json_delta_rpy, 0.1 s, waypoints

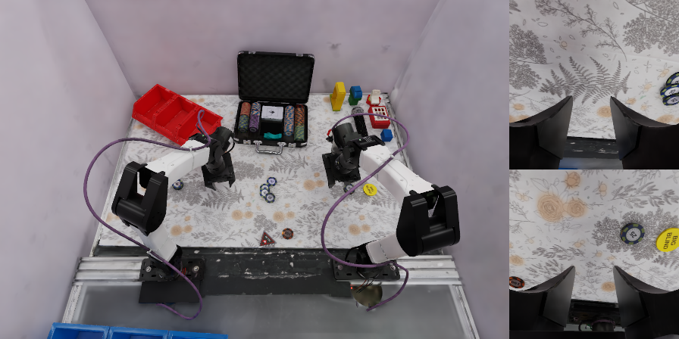R 263 -238 95, 28 3 -96, 16 -99 2, 49. L 277 156 64, 20 0 -98, 21 -98 4, 50. Camera -184 24 935, 51 2 -86, 0 -100 -2

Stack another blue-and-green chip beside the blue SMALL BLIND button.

{"right": {"position": {"x": -3.5, "y": -22.5, "z": -3.1}, "rotation": {"roll": 0.6, "pitch": 2.1, "yaw": 0.0}}, "left": {"position": {"x": -7.5, "y": -73.3, "z": 4.2}, "rotation": {"roll": 0.4, "pitch": -1.1, "yaw": 7.7}}}
